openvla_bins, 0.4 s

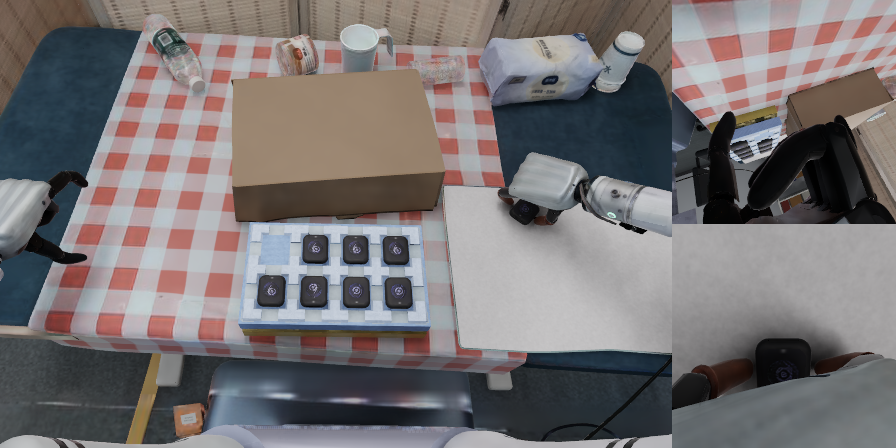R 345 -27 841, -2 50 87, -73 -60 33, 46, tips -5 88 130, -13 126 157, -17 76 90, -33 82 79, -47 83 64. L -377 -4 676, 65 8 76, -8 -98 17, 98, tips 32 70 140, 41 157 143, 33 86 79, 49 84 69, 60 88 52. Camera 723, 2 -50 -87

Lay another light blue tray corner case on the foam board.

126 123 118 127 128 128 135 128 128 128 128 128 128 128 128 128 128 128 128 128 128 128 128 128 128 128 128 128 255 128 128 128 128 128 128 128 128 128 128 128 128 128 128 128
